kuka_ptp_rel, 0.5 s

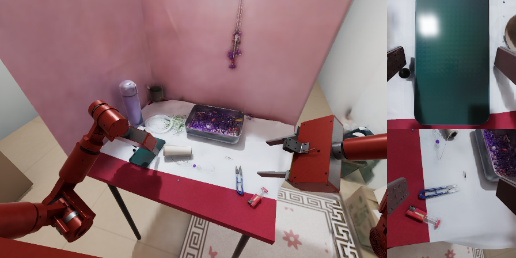R joints 151 -83 -96 -104 52 120 -36, 473 -146 175, 41 57 -72, 91 -27 31, 94. L joints -122 -93 120 -105 -6 110 -19, 579 273 27, 42 -10 -90, -25 -97 0, 94. Torso joints 589. Base. Head 8 41. Camera 109 7 575, 74 12 -66, 16 -99 0

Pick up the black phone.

L: PTP_REL {A1 1.10, A2 0.01, A3 -0.01, A4 0.88, A5 0.49, A6 -2.12, A7 -0.07}
L: GRIP(44.3)
